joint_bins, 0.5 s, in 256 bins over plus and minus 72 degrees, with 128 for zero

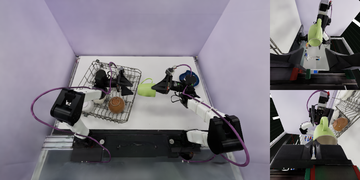R joints 8 74 35 39 -68 82, 253 -96 273, 24 97 1, 14 -3 -99, 6. L joints -19 100 46 53 74 -91, 270 33 231, -5 -100 0, 3 0 100, 90. Camera -111 12 857, 51 0 -86, 0 -100 0

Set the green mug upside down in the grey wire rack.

128 128 128 128 128 128 0 117 130 132 126 116 128 254
